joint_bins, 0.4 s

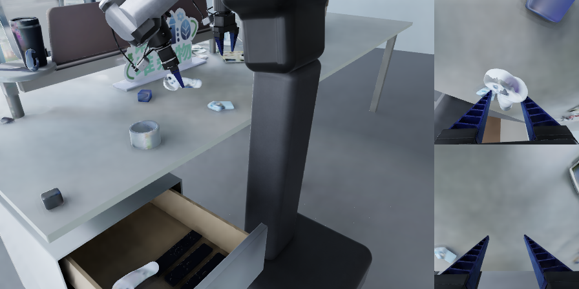R joints -57 -62 55 -95 -76 84 -49, 366 -270 371, 0 -1 -100, 5 -100 1, 71. L joints -51 33 -45 -86 72 87 -14, 320 45 334, -19 -26 -95, 80 -60 0, 55. Camera -506 823 754, 55 -66 -51, -76 -65 0

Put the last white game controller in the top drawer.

128 128 128 128 128 128 128 176 163 164 139 69 125 120 106 36
